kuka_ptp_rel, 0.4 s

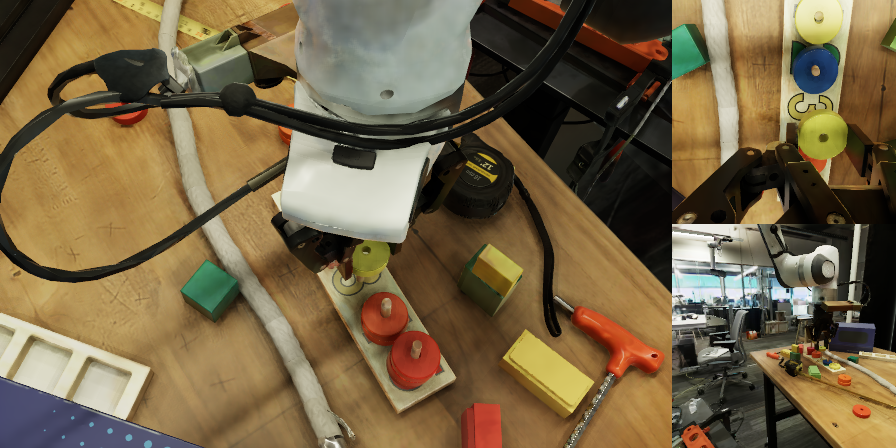R joints -1 16 8 -121 0 138 -65, 577 72 69, 2 2 -100, -95 31 -1, 35. Camera 777 203 560, -36 -29 -88, -66 75 2

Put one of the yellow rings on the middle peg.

PTP_REL {A1 -0.09, A2 0.01, A3 0.12, A4 -0.03, A5 -0.30, A6 0.12, A7 0.30}
GRIP(17.5)
